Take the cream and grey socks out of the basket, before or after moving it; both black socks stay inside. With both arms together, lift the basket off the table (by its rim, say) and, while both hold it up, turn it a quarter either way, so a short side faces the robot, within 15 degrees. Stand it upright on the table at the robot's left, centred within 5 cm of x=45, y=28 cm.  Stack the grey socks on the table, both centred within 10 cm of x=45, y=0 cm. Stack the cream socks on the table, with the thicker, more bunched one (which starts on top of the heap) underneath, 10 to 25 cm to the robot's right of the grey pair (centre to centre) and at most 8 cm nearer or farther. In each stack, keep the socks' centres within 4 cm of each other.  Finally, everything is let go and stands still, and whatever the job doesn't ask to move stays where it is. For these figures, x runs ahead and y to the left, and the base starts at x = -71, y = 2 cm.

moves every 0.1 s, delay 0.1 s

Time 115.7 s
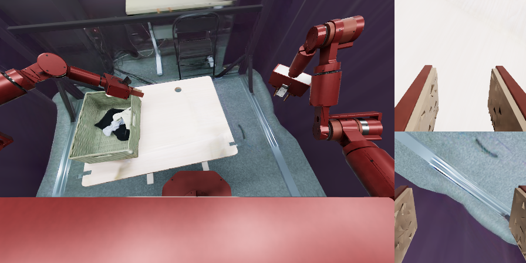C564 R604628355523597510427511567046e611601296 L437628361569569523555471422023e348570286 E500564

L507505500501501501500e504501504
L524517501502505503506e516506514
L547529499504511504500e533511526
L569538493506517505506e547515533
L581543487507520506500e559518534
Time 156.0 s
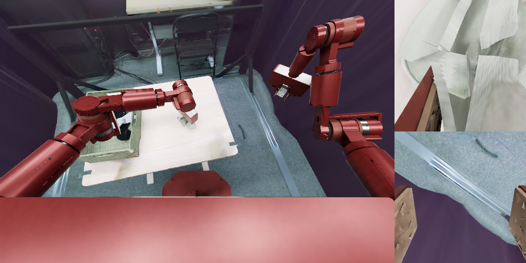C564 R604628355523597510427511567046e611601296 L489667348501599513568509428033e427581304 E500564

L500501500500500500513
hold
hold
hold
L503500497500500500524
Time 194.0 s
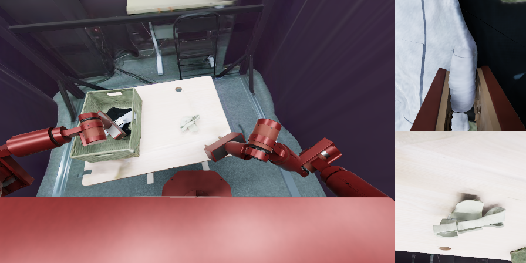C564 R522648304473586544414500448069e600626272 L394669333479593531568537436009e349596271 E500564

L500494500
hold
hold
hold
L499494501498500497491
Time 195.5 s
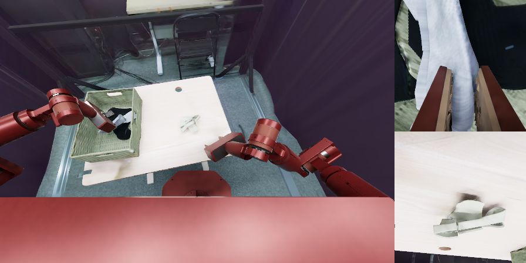C564 R522648304473586544414500448069e600626272 L391654334496598518572515433009e343587271 E500564

L498489501496500495492
L499494501
hold
hold
hold
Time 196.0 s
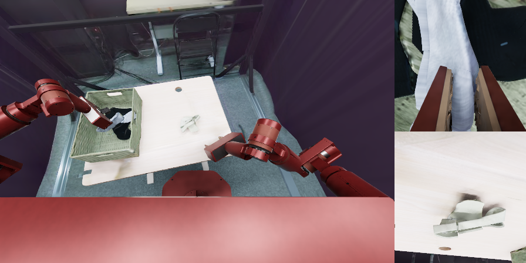C564 R522648304473586544414500448069e600626272 L391652334501599515573510432009e343586271 E500564

hold
L503491502e501497504
L510467506500497499492e505489515
L516441509500495499492e509480526
L518429507500496500492e511473531
L514434502501497501492e511473527
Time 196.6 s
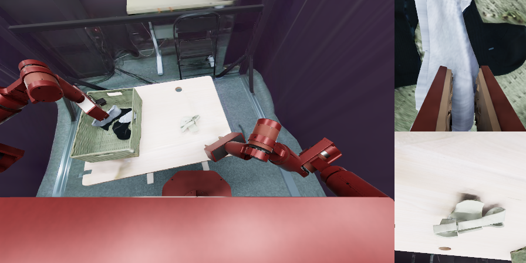C564 R522648304473586544414500448069e600626272 L396630336500599514577509437009e345580278 E500564

L508455500e507481517
L503483500e503492507
L501497500
hold
hold
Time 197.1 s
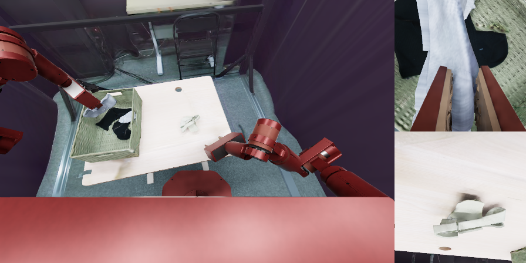C564 R522648304473586544414500448069e600626272 L398618336500599516578510438009e348573284 E500564

hold
hold
L505501502499499500492e505500505
L518504508499495500492e515500515
L534506514498491499492e527500525
L548506518498489499492e539499533
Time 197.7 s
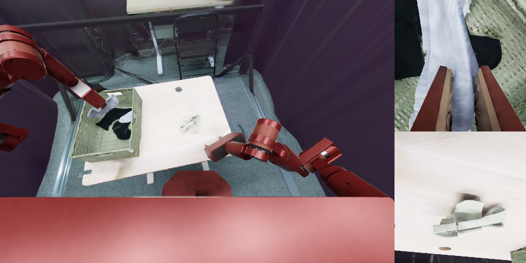C564 R522648304473586544414500448069e600626272 L406620339499599513582508444009e355573290 E500564

L557505518498487500492e548498535
L561505516499486500492e554496534
L560504513500486501492e554495528
L553502509501488502492e550493522
L542501505501491502492e540494515
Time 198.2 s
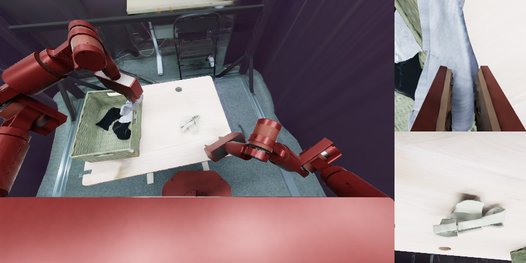C564 R522648304473586544414500448069e600626272 L437622346495599512594509468009e378572305 E500564

L526500502501495501492e525496508
L510500501e509499503
hold
hold
hold
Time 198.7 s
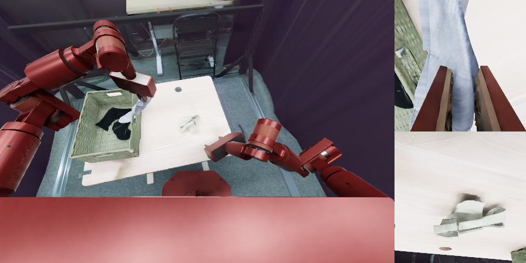C564 R522648304473586544414500448069e600626272 L443622347493599512596510473009e387571308 E500564

hold
hold
L503521503500498500492e502510498
L508568506499497500492e507532492
L509601502499497500492e510548486
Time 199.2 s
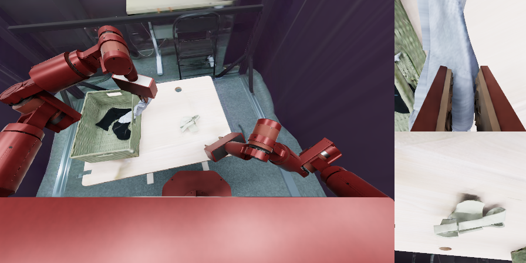C564 R522648304473586544414500448069e600626272 L445635349493599512596510476009e388575307 E500564

L506584496e508540486
L502537495e503517493
L501507498
hold
hold
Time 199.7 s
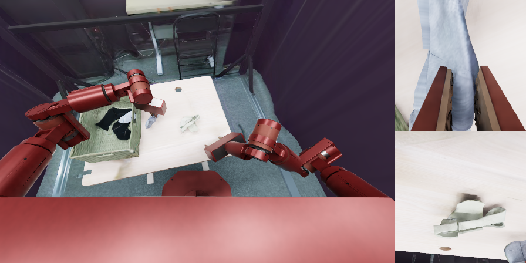C564 R522648304473586544414500448069e600626272 L446657348492599511597510477009e391587303 E500564

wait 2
L501506500
L503511500
L503510499
L506509498
L508510498
L507507498
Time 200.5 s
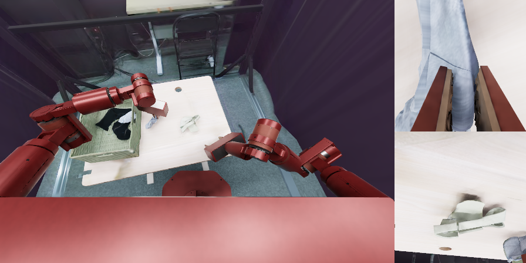C564 R522648304473586544414500448069e600626272 L448661348493599512597510477009e393588302 E500564

L508505498
L511505497
L512505497
L511505498
L510506497
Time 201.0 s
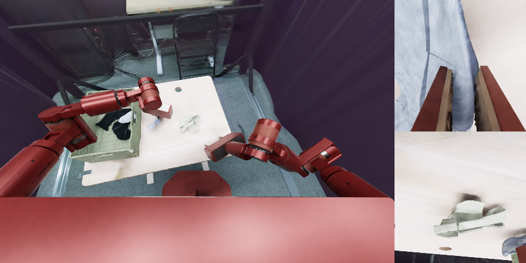C564 R522648304473586544414500448069e600626272 L453664347493599512597510477009e397589302 E500564

L509506497
L507505498
L504503499
L504503499
L504505499
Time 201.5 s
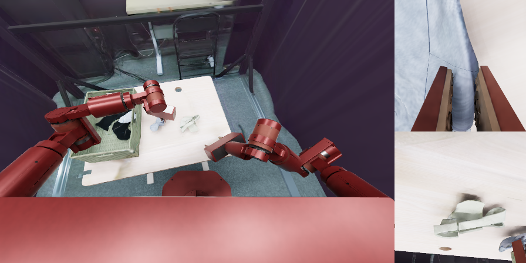C564 R522648304473586544414500448069e600626272 L457666346493599512597510477009e400590302 E500564

L504505499
L504504499
L504504499
L504504499
L503503499
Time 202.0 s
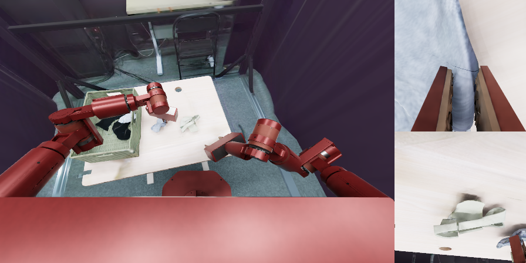C564 R522648304473586544414500448069e600626272 L459668345493599512597510477009e402591302 E500564

L502502499
L502503499
L502503500
L502503500
L501503499
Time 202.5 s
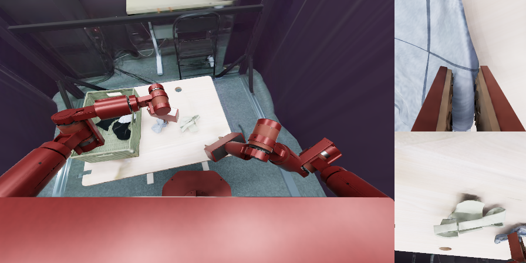C564 R522648304473586544414500448069e600626272 L460670345493599512597510477009e404592302 E500564

L501503499
L502503500
L502503499
L502503499
L501502500
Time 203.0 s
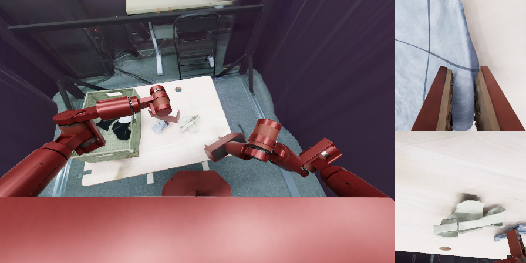C564 R522648304473586544414500448069e600626272 L461671345493599512597510477009e405592301 E500564

L501502500
L501503500
L501502499
hold
hold
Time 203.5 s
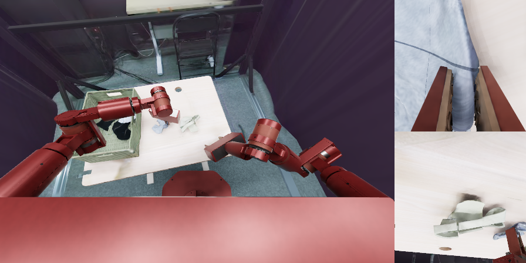C564 R522648304473586544414500448069e600626272 L461672345492599512597510477009e405593301 E500564

hold
hold
L500500500500501500516
L500500500500501500516
hold
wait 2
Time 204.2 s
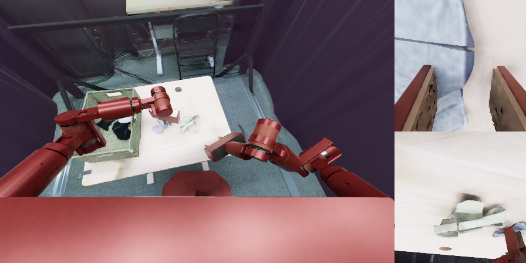C564 R522648304473586544414500448069e600626272 L461672345492599512597510477025e405593301 E500564

hold
L500495500
L500489500
L500492500
L500492500500499500538
L500488500500500500538
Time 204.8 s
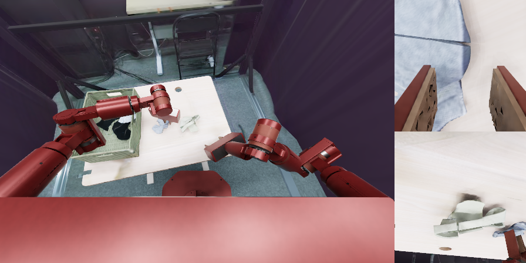C564 R522648304473586544414500448069e600626272 L462668344492599512597510476051e405591302 E500564

L500487501500500500512
L500487500
L500488500
L500494500
hold
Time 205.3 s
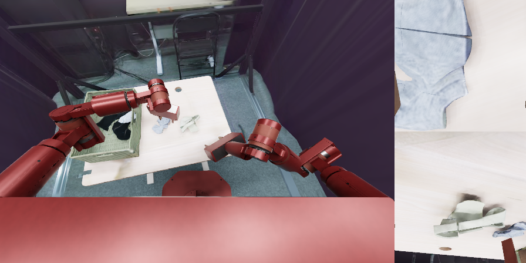C564 R522648304473586544414500448069e600626272 L462662344492599512597510476063e403589303 E500564

hold
hold
L493496502500501499500e491499500
L475484506501504497500e468496499
L454468510503506495500e443492496
L439455510505507494500e429488489
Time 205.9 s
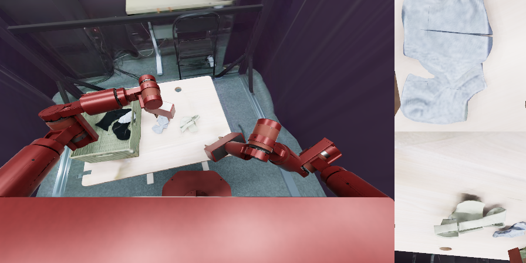C564 R522648304473586544414500448069e600626272 L452655347498599514595506471063e391587302 E500564

L436450507507508494500e427485482
L444454502508507496500e439486479
L464470500506504499500e463491484
L486489500e486496494
L497498500
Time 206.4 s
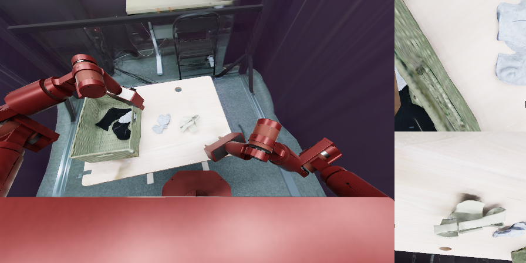C564 R522648304473586544415500448069e600626272 L429636348505597524592504462063e365581295 E500564

hold
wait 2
L495499501500501499500e494501496
L480494503501503497500e480499487
L462487505502505495500e466497477
L451482506504506495500e459495469
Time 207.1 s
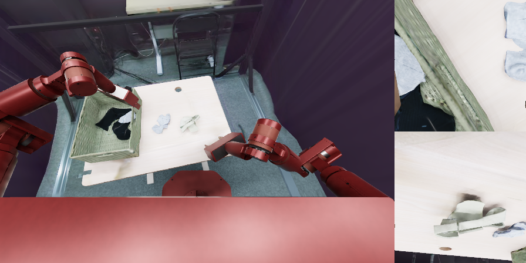C564 R522648304473586544414500448069e600626272 L420633350511596525590501456063e358580290 E500564

L448479505506505495500e460494466
L455480503506504496500e468494468
L471487501504503499500e481496480
L489496500e493498492
hold
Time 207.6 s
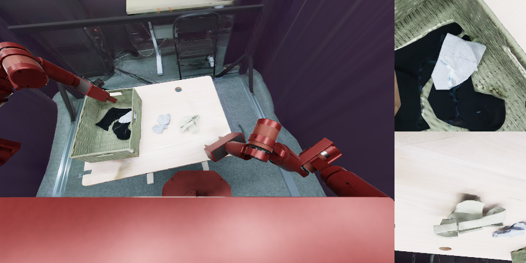C564 R522648304473586544415500448069e600626272 L402624352517593532587501450063e344578278 E500564

hold
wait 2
L499503501e500501500
L498511505498503500500e504502503
L497521508495506501500e509504509
L496529510493507502500e513505513
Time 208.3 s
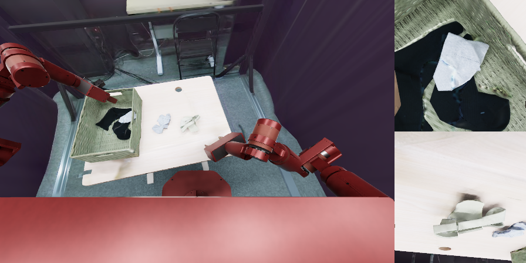C564 R522648304473586544414500448069e600626272 L401629353518594528584500445063e346579279 E500564

L495536511492509503500e516506515
L495539510492510502500e518507515
L494540509492510502500e519508515
L493540507492509502500e520507514
L494536504493509501500e518507512
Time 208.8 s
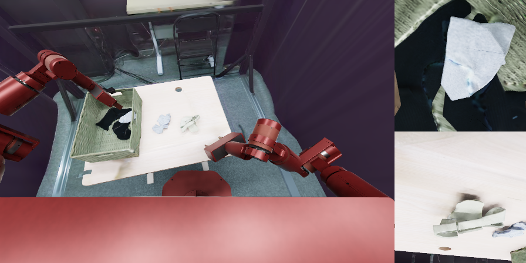C564 R522648304473586544414500448069e600626272 L397650359517598510572494431063e354582286 E500564

L494529502495508500500e515506510
L495522501496505500500e511504507
L497513500498503500500e508502505
L500505500e503501502
hold
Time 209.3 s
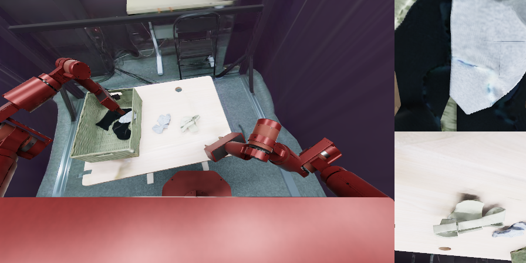C564 R522648304473586544414500448069e600626272 L395660359518598503565490425063e360584290 E500564

hold
hold
hold
L499506501500500501460
L499511502500500501460
L500512502499500500485
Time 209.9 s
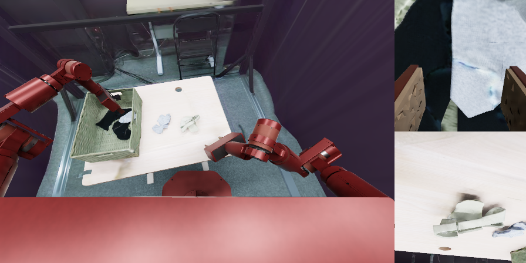C564 R522648304473586544414500448069e600626272 L395662360517598503565491425026e360585290 E500564

L499510501
L500509501
L500509501
L500508500
L500508500
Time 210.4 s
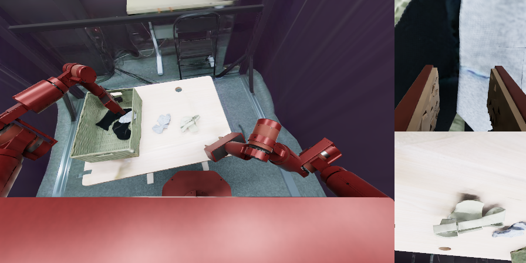C564 R522648304473586544414500448069e600626272 L395667360517598502565490425023e363587291 E500564

L500506501
L500505501
L500506500
L500506500
L500505500
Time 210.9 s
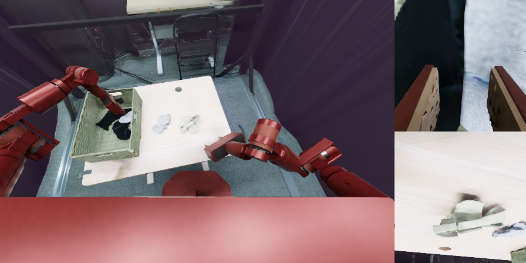C564 R522648304473586544414500448069e600626272 L394670361517599502565490425023e364588291 E500564

L501504500
L500504500
L500504500
L500503500
L500502500
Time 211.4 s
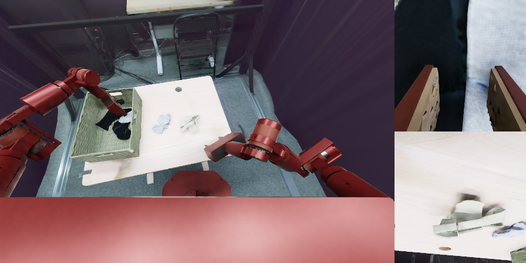C564 R522648304473586544414500448069e600626272 L395671361517599502565490425023e364588291 E500564

L501503500
L501504500
L500504500
L500503499
L500503499
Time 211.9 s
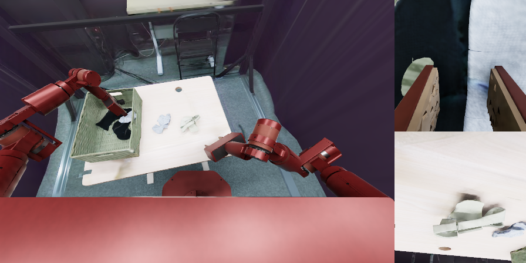C564 R522648304473586544415500448069e600626272 L395672361518598502565490425023e365589291 E500564

L500505499
L500505499
L500506499
L501507500
L501507500500500500477
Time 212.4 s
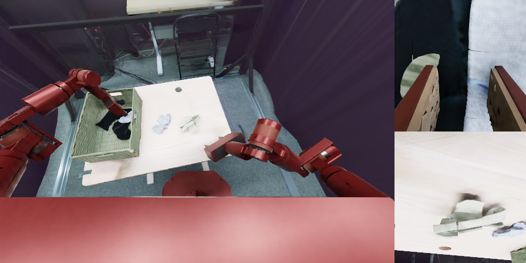C564 R522648304473586544414500448069e600626272 L395672361517598502565490425023e365589291 E500564

L501507500500500500477
L500506501500500500491
L501508499500500500491
L500505500500500500491
L500504499
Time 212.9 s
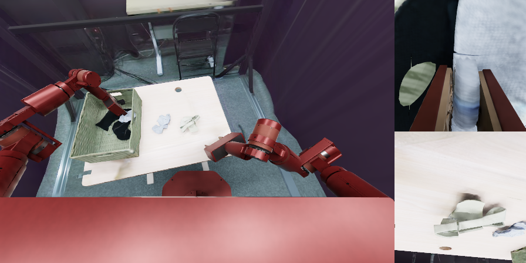C564 R521648304473586544415500448069e600626272 L395672361519598504565490425010e365589291 E500564

L499504498
L499504498
L499504498 B500500494
L498504497 B500500493
L498504496 B500500492
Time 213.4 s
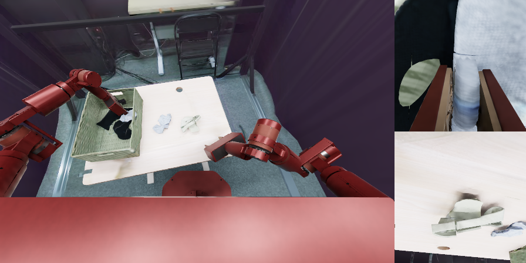C564 R522648304473586544415500448069e600626272 L396672362519598504565491425010e365589291 E500564

L498504496 B500500491
L497504496 B500500491
L497504496 B500500490
L497504496 B500500489
L497504496 B500500488
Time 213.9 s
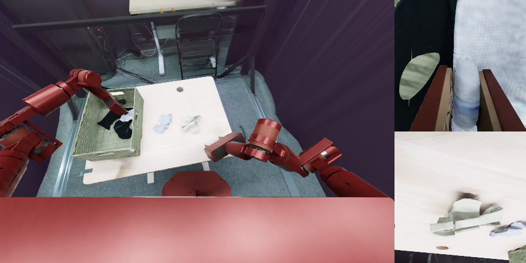C564 R522648304473586544415500448069e600626272 L397672362519598505565491425010e365589291 E500564

L497504496 B500500487
L497504496 B500500486
L497504496 B500500486
L497504496 B500500487
L497504496 B500500488
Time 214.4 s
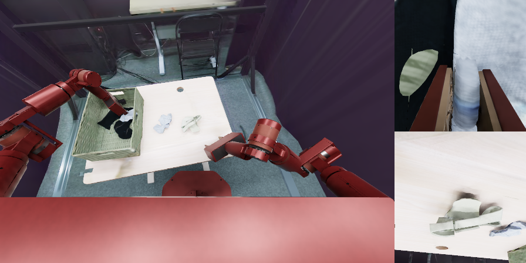C564 R522648304473586544414500448069e600626272 L396672362519598504565491425010e365589291 E500564

L498504496 B500500490
L498504497 B500500492
L498504497 B500500494
L499504498
L499504498
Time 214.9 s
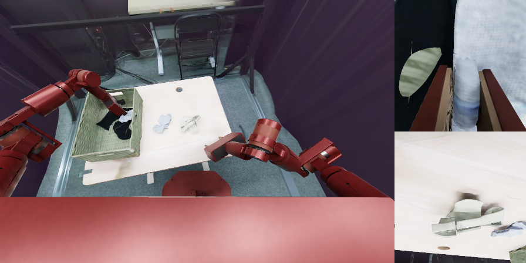C564 R522648304473586544414500448069e600626272 L395672361518598503566490425010e364589291 E500564

L499504498
L499500498
L499496498 B500500495
L500492498 B500500494
L499488499 B500500492
L499491500 B500500493
L500498500
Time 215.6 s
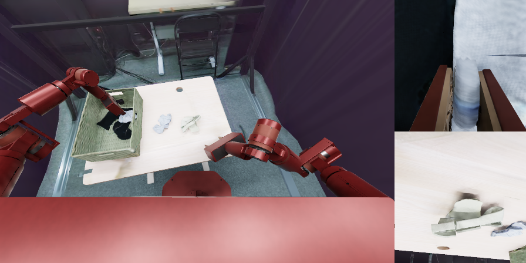C564 R522648304473586544414500448069e600626272 L395670360517598502565490425010e363588291 E500564

hold
hold
hold
hold
L497496498
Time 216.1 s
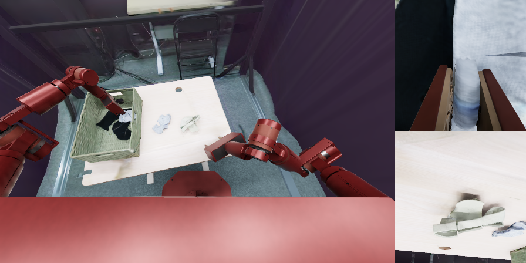C564 R522648304473586544414500448069e600626272 L395669360517598502565490425010e363587290 E500564

L494491497
L492490497
L492490497
L493492497
L494493497
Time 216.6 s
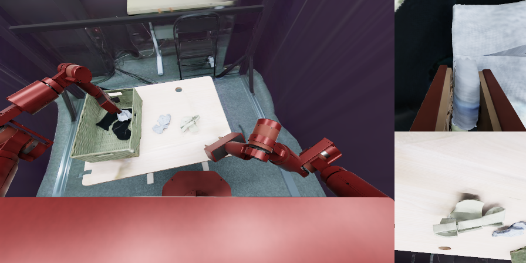C564 R522648304473586544414500448069e600626272 L391664359517598502565490425010e359586289 E500564

L493491497
L492489497
L492490497
L493490497
L494491497
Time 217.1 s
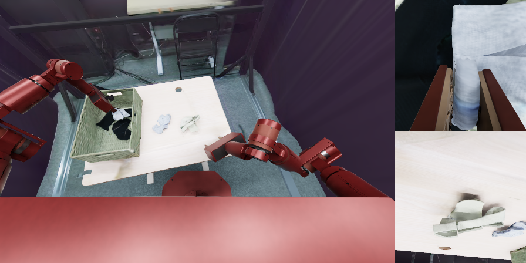C564 R522648304473586544414500448069e600626272 L388659357517598502565490425010e356583287 E500564

L497496498
hold
hold
hold
L500480502e499491504
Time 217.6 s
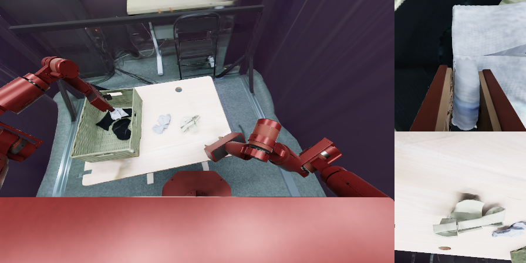C564 R522648304473586544414500448069e600626272 L387657357517598502565490425010e354580287 E500564

L501435504e494472509
L500403502e492458511
L499420499e494465507
L499466499e497485503
L499495500
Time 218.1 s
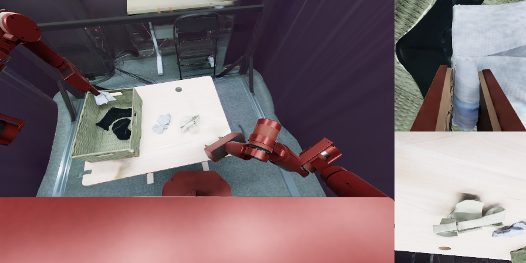C564 R522648304473586544414500448069e600626272 L387624357518598503566490425009e352569290 E500564

hold
hold
hold
hold
L516501502500503500491e507500507
L554501504499509500491e526500521
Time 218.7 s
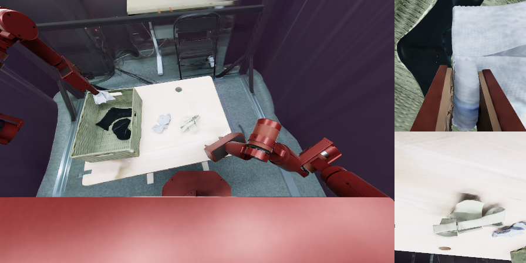C564 R522648304473586544415500448069e600626272 L388623357517598502565490425009e354568291 E500564

L593502502499515501491e547500534
L611501495499518501491e559498537
L602499488499516501492e557497530
L566499489500511501492e539498518
L526500495500505501492e515499507
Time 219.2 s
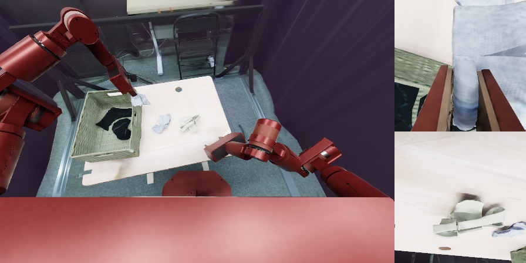C564 R522648304474586544414500448069e600626272 L437623354516599496542490410009e376568305 E500564

L504500499
hold
hold
hold
hold
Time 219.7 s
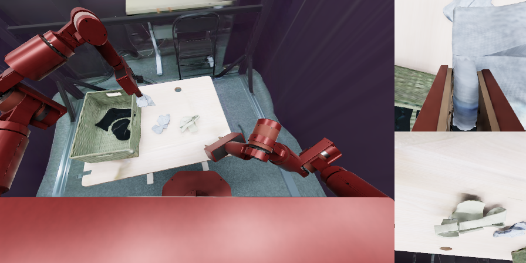C564 R522648304473586544414500448069e600626272 L438623354515599496542490410009e380569306 E500564

L508521502e506510500
L525567502499503500492e521531499
L535598496499506500492e532545496
L529581491500506500492e526537494
L513536494e511517497
